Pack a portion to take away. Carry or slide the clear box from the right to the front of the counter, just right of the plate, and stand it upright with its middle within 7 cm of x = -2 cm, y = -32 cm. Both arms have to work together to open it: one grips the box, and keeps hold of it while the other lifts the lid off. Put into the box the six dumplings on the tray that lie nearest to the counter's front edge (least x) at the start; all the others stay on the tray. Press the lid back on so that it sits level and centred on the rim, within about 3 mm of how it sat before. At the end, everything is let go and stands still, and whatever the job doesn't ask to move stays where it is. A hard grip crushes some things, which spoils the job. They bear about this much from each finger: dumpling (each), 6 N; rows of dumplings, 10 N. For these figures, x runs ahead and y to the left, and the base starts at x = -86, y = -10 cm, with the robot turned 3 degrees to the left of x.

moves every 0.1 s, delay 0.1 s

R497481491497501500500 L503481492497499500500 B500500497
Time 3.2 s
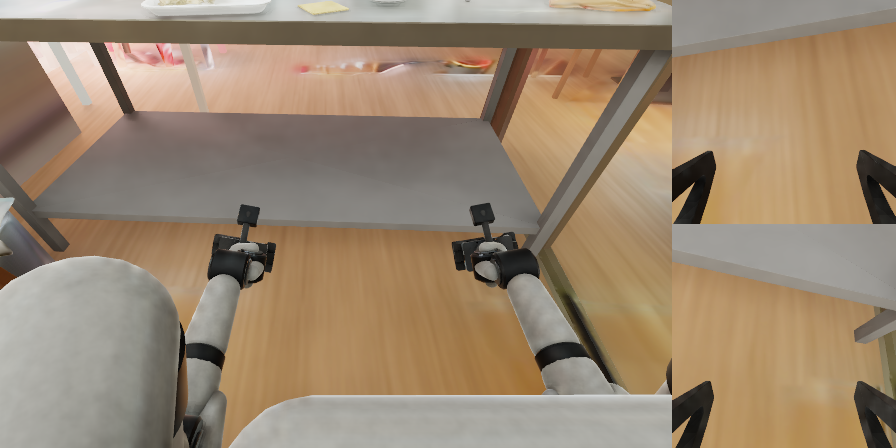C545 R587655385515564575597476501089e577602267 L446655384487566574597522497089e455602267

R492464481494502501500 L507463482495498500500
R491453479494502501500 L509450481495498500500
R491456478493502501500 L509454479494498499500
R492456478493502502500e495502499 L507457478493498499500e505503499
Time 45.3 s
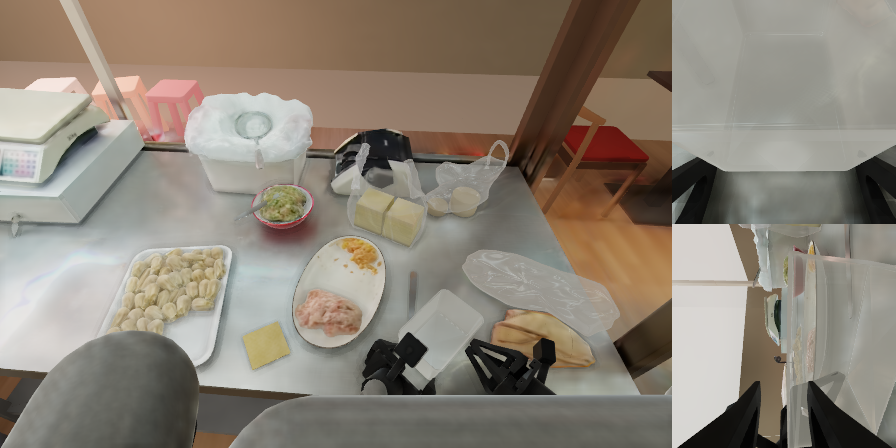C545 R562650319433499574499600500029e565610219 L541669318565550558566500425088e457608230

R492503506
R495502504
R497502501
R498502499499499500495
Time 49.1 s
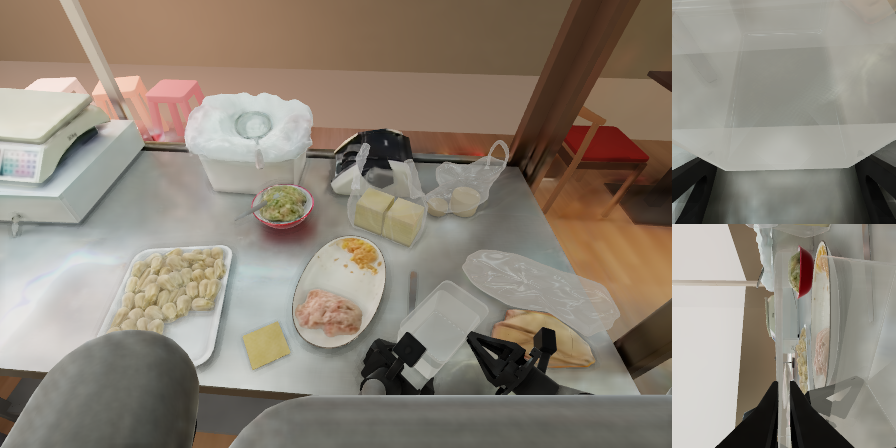C545 R562644320434501575500600499007e561610219 L540670318564550558566501425088e457608231

R517500479501508501500
R518498480501507501500 L496499496
R518498480501507500500 L492498492
R518498480501507500500 L488499490
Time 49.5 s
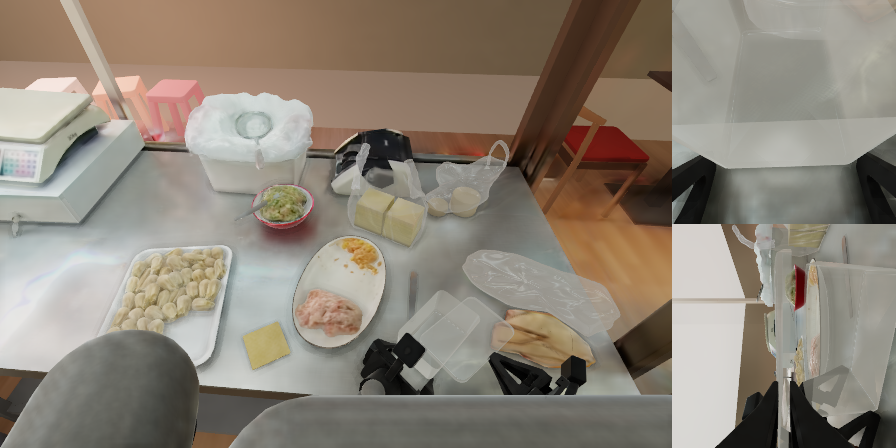C545 R569645311442501581500600498007e558608212 L539670318565551557566501425089e456608230

R518498480501508501500 L487499490
R518499480501508501500 L487496492
R518498480501508500500 L487493491
R518501481501508500500 L491479495
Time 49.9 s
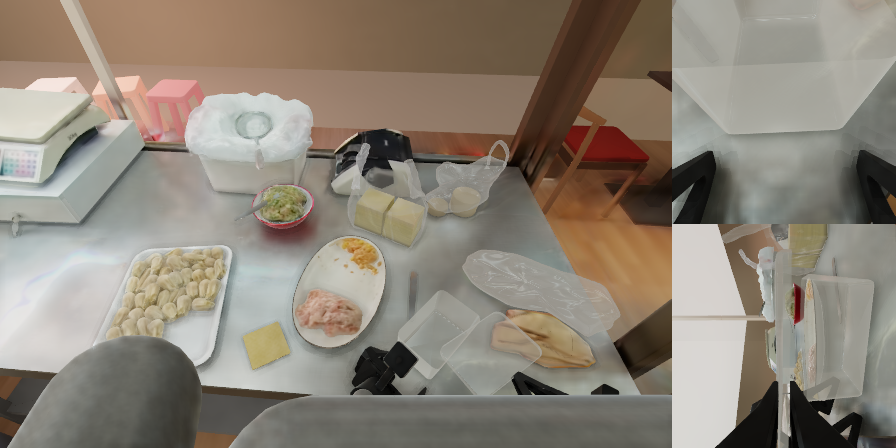C545 R577645303451501587500600498007e556606207 L535669313565551556565501424089e452606228

R518503481501508500500 L495467498
R513509485501505501500e495499500 L497462501
R511516488e499501504 L498463498
R506521494 L492465501
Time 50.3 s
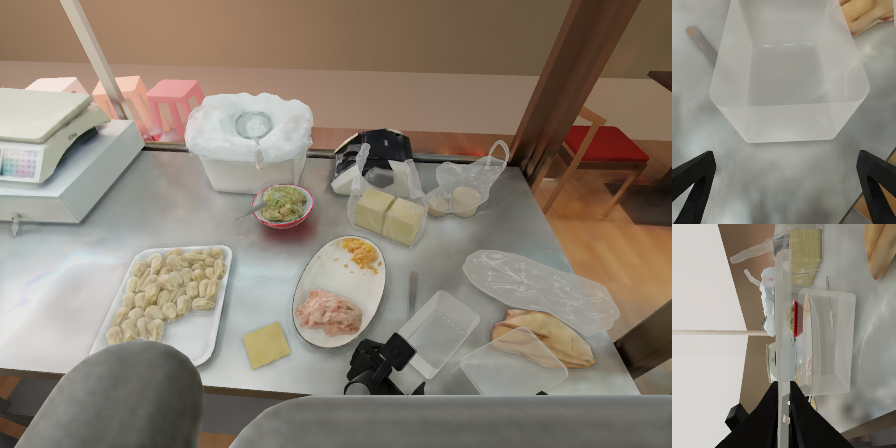C545 R583647295459501591499600499007e554604204 L533658313565551557565501424089e446603226

R504518499 L488466504
R502520499 L479475510497494502500
R502521498e505504509 L471482516495489504500e487493508
R503521498e503505511 L469490518495488503500e489495509
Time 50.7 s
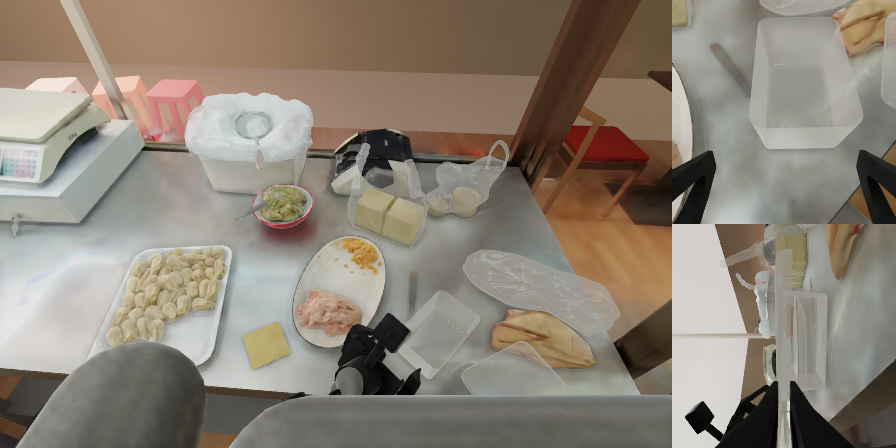C545 R585656293459501591499600499007e556605205 L527647314562553558569499428089e441600226

R503519501 L469495520496490503500
R503519500 L467495523496490504500
R501519499 L469495521496491503500
R502513499 L469494522497490503500
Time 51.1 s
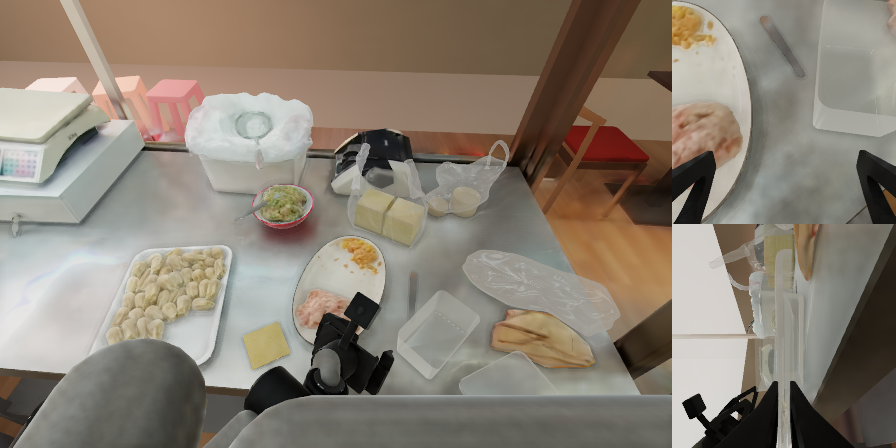C545 R586664292460500592498600499007e558607208 L514647321551561560578497438089e438599228

R500509501e499503509 L470494522496490503500
R500507501e497504510 L471494522496490502500
R500506502 L470493523497490503500
R500504501 L470494521496490503500
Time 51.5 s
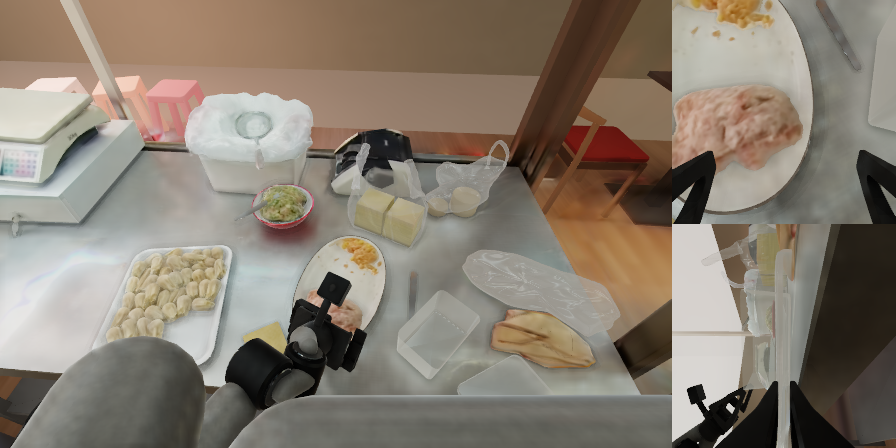C545 R586668292459500591499600499007e559608211 L500647329538569562587497450089e440601230

R499502500 L470494522496490503500
R500500501501500499515 L469494523497490503500
R500500501501500499515 L469496522496490503500e516510510
R499500500500499500510 L469496521496490503500e518510511
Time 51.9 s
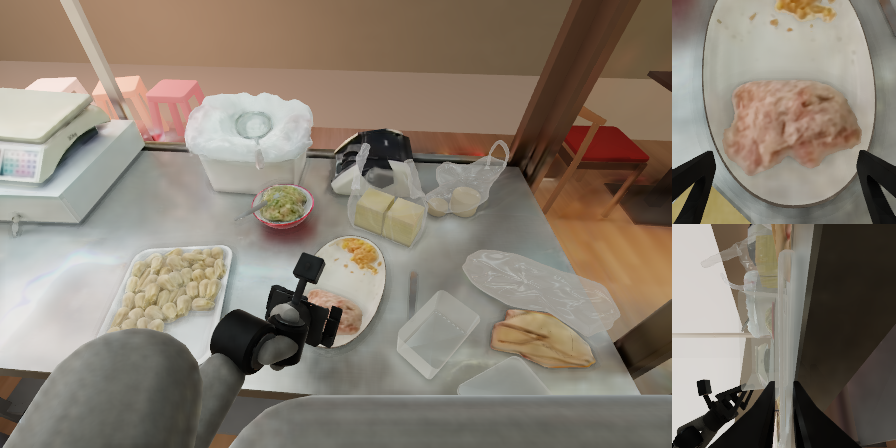C545 R586668292459501591499600499015e559608212 L489646336528574561592497461089e442603233

Re495502506 L471495520496490502500
Re494502506 L468495517496490502500
R500499502 L467495515496490502500
L467497511495490503495
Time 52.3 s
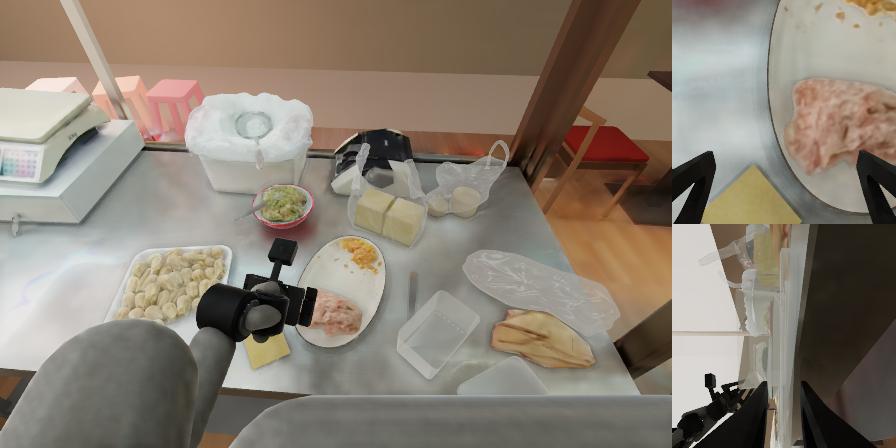C545 R586669292459501591500600499020e558608213 L474646343516580558597499476089e448607238

L466497509495490503495
L465497505497491502490
L464497502498492501490e504501502
L466499497497494500490e501500499
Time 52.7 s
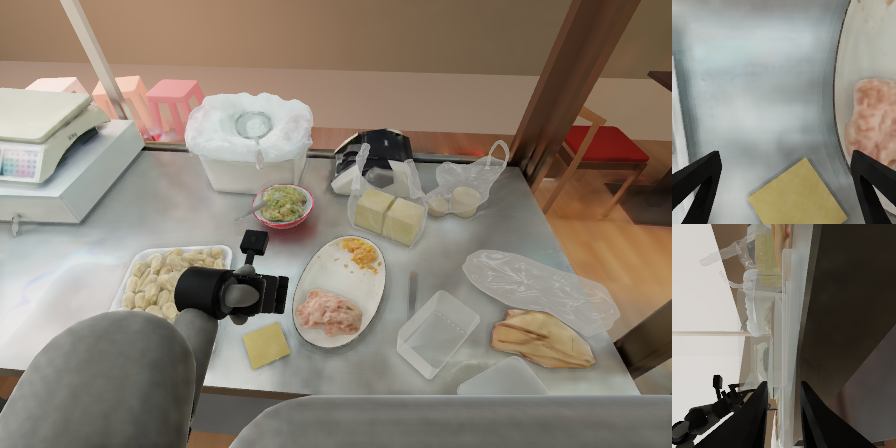C545 R586668292459500591499600499020e558609213 L459646345506583555599501488076e449607241

L467500494497494500490
L467501490497494500490
L468503487497494499490
L469503485497495499490
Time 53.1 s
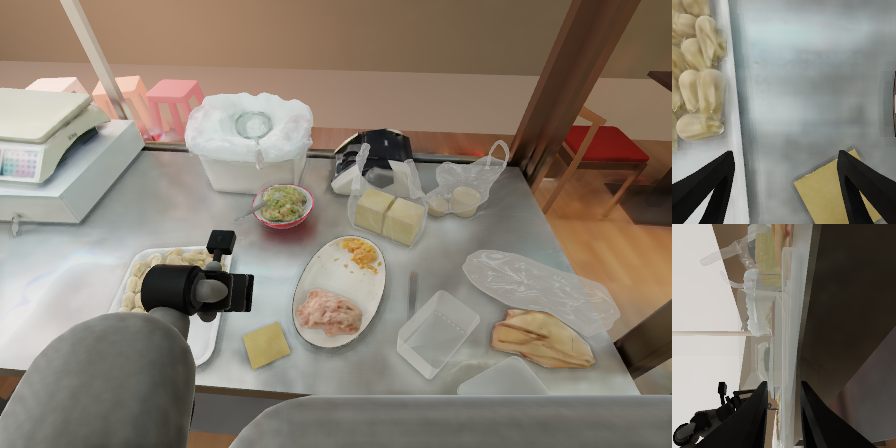C545 R586669292459500591499600499020e558609213 L445646343501585553600500498061e449607240

L469503485497495500490
Re496501504 L469503485496495500490
Re496501504 L469503485496495500490
L469502485497495500490
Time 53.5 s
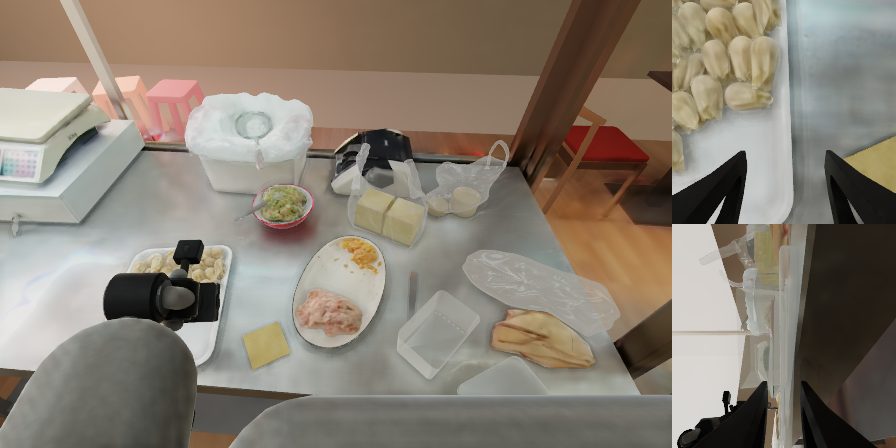C545 R586669292458501591499600499020e558609214 L434647338498587549600500504047e446606237

L470502485497495500490e486492492
L469503484497494500490e485491493
L465501485497494502490
L465503489497494501494
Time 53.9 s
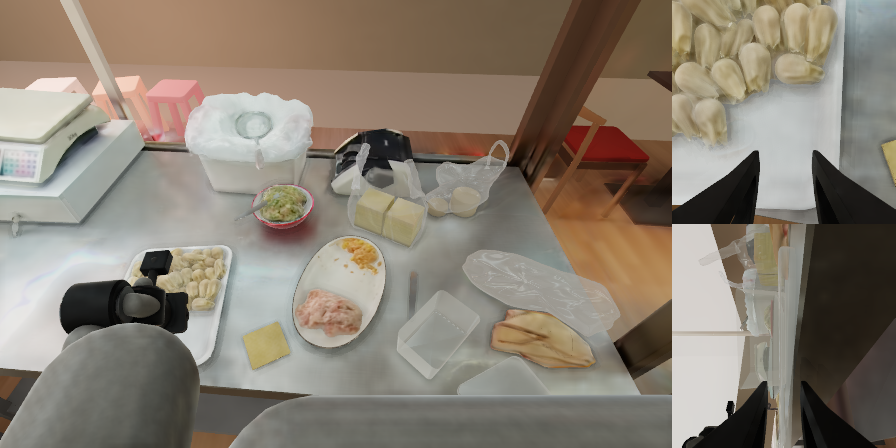C545 R586669292459501591499600499020e557609214 L421649331495589545599499512031e442604235

L470506491497494500500
L482503495499496500500
L490506503
L492510507
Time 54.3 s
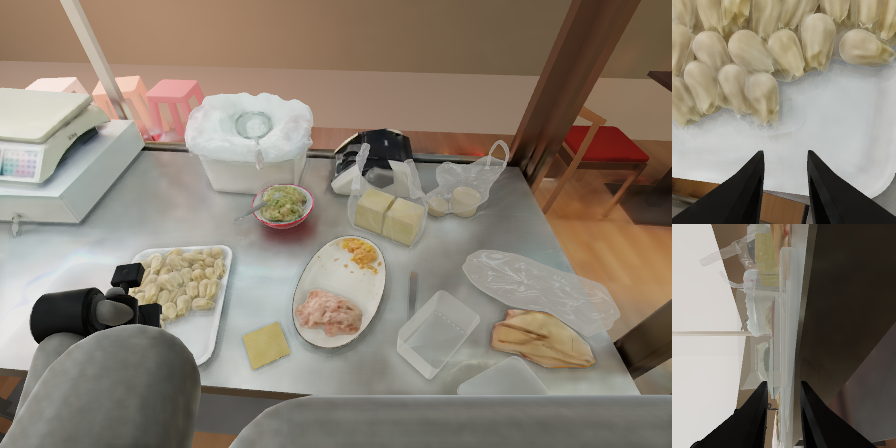C545 R586669292459501591499600499020e557609214 L411652327492591540598500520027e439602234

L492513506e490494503
L496505505e492494502
L498503506
L499504507
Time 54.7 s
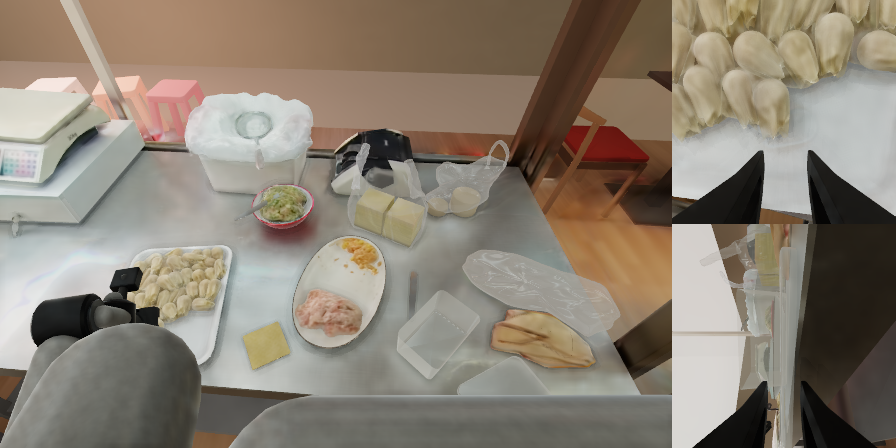C545 R586669292459501591499600499020e557609214 L408657328492591541598499520027e437601235

L499505506
L497503506
L498503507
L499504506
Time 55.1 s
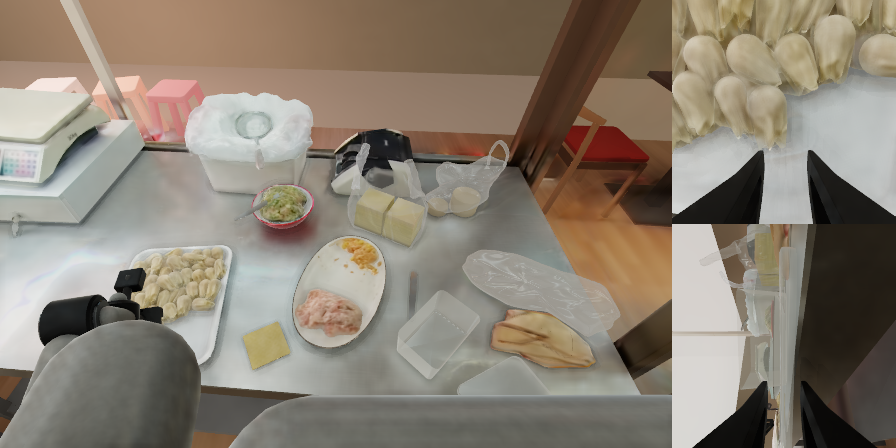C545 R586669292459501591499600499020e557609214 L408660330493591541598499520027e437601236

L498504506
L498501505
L499498504
L499496503
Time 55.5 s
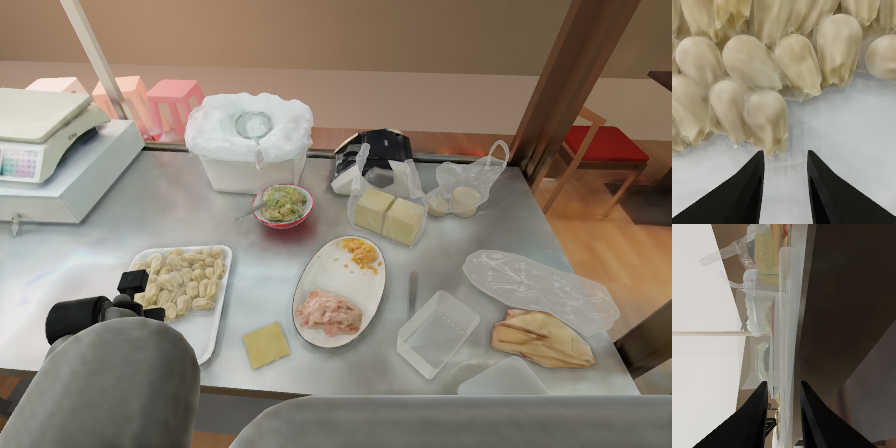C545 R586669292459501591499600499020e557609214 L408662331493591541598499520027e437601237

L500497503
L499497502
L500497502
L500498501
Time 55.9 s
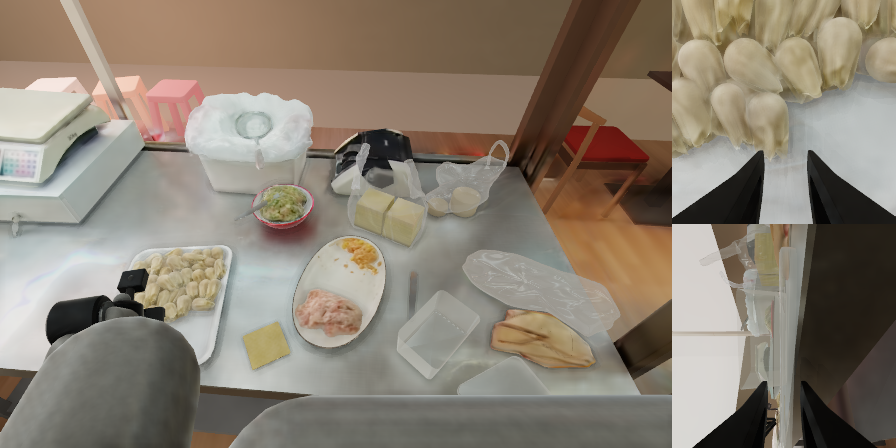C545 R586669292459501591499600499020e557609214 L408662331492591541598500520027e437600237

hold
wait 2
L497499500500501500500
L494499500499502500500
L495500499
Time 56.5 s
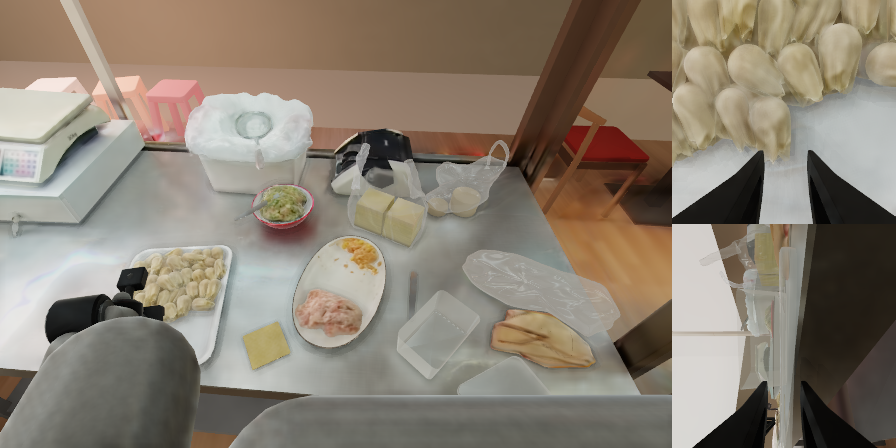C545 R586669292459501591499600499020e557609214 L407661331491591541598501519027e436600238

hold
L501506503
L501511505
L501513505
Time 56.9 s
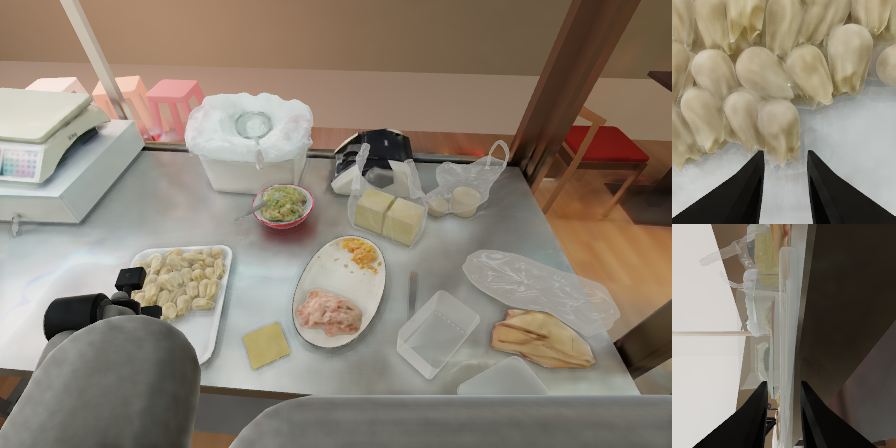C545 R586669292459501591499600499020e557609214 L405662332491591541598502518027e435599238

L500512506
L501510505
L501507504
L502504503
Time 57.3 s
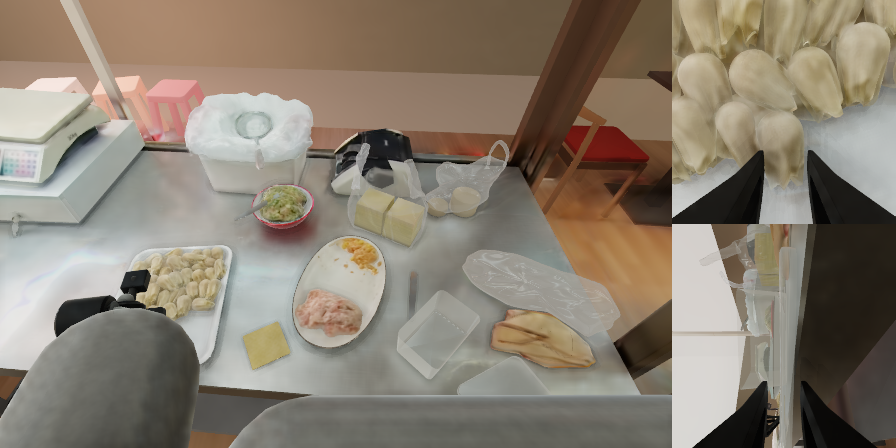C545 R586669292459501591499600499020e557609214 L405666334491591540598502518027e435599241

L502502501
L502501500
L502501500
L502501500501500498491
L502501500501500498491
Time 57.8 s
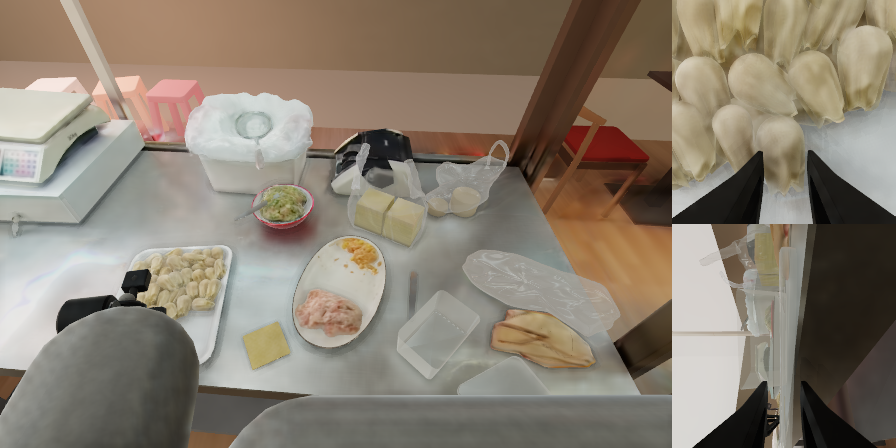C545 R586669292459501591499600499020e557609214 L405667334491591541598502518025e435599241

L501501499500500499495
hold
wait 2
L501491499
L501482500
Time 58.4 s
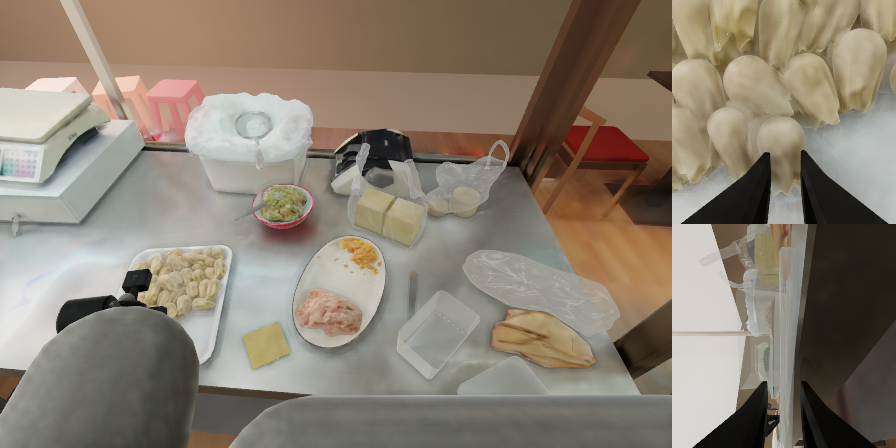C545 R586669292459501591499600499020e557609214 L405667335492591541599501517018e435599241

L500475501
L500476500
L499486499
L500495499
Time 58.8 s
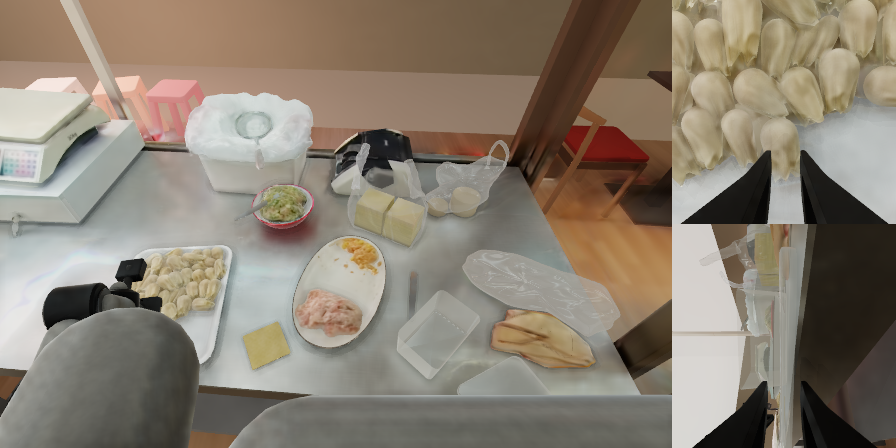C545 R586669292459501591499600499020e557609214 L406659335493590542599500517018e434599241

L500500500
hold
hold
hold
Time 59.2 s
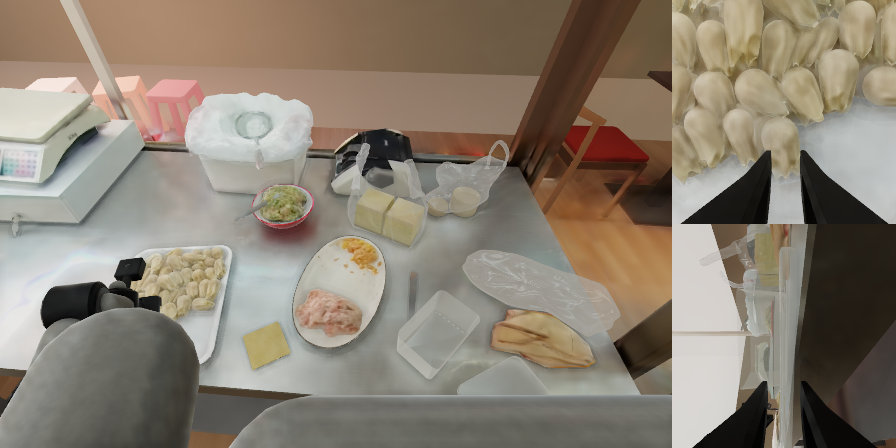C545 R586669292459501591499600499020e557609214 L406659335493591542598500517018e434599241

hold
L502498492500498500509
L503498487500496501509
L504499485500495501506
L504501488500496500500
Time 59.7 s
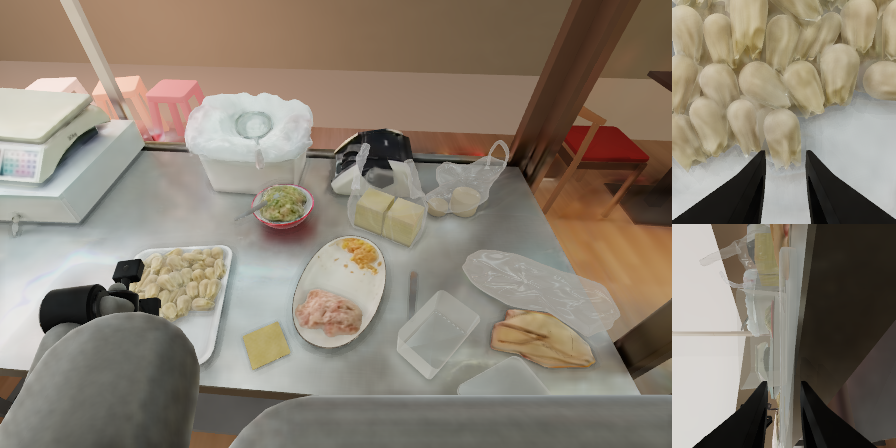C545 R586669292459501591499600499020e557609214 L407658332490590541598501521025e436600239

L501502496
L499504501
L499505503
L499506504
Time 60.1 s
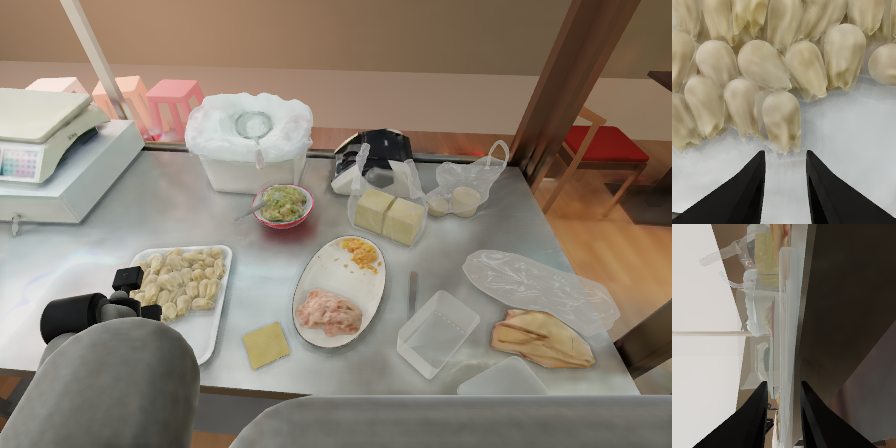C545 R586669292459501591499600499020e557609214 L407660330490591541597500523025e438601237

L499505505
L498503504
L499500503
L499499503
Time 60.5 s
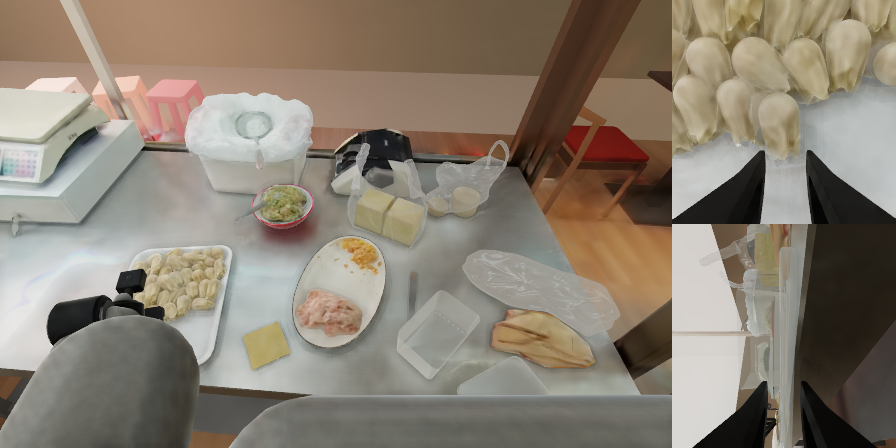C545 R586669292459501591499600499020e557609214 L407662331490591541597501523025e438601238

L499499503
L499499502
L499499502
hold
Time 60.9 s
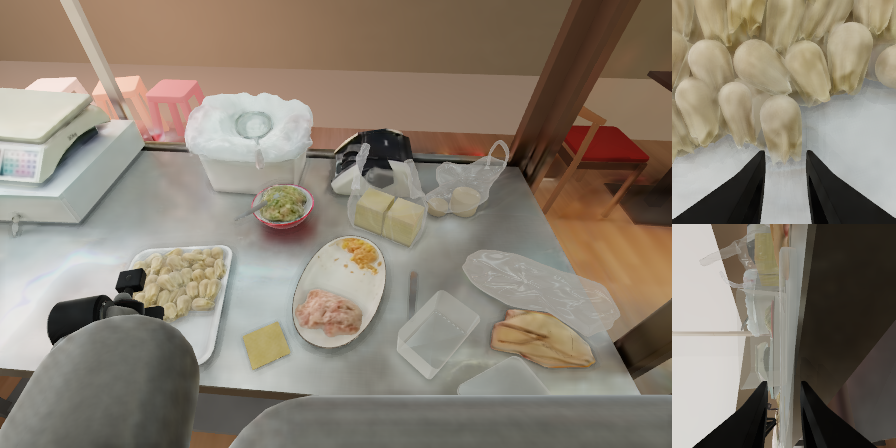C545 R586669292459501591499600499020e557609214 L407662331490591541597501523025e438601238

hold
hold
hold
L501503502
L501506505
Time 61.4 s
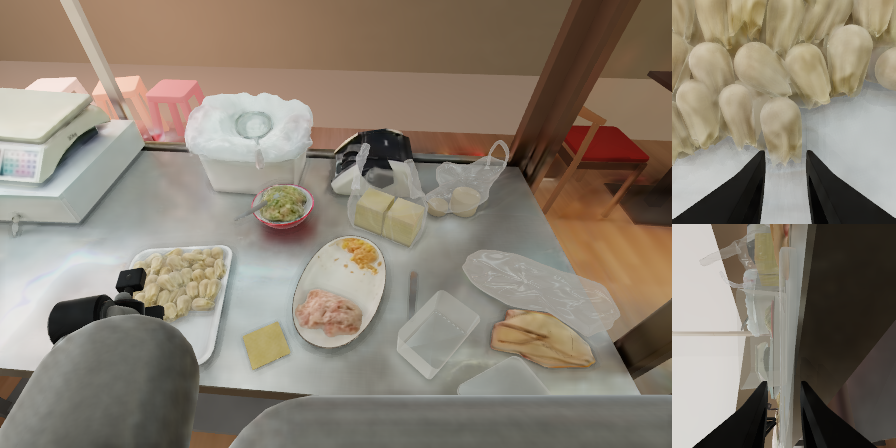C545 R586669292459501591499600499020e557609214 L407662332489590541597501523025e438601239

L500509506
L498510507
L498508506
L499506504
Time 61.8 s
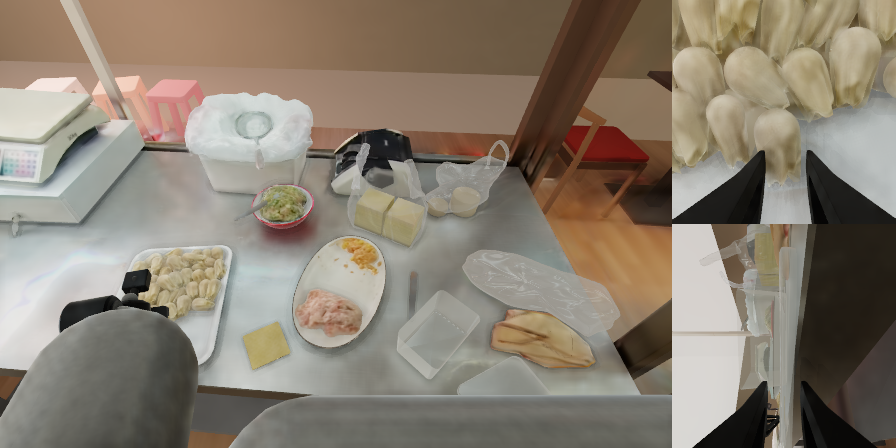C545 R586669292459501591499600499020e557609214 L406667334489591541597501523025e438601241

L500503502
hold
hold
hold
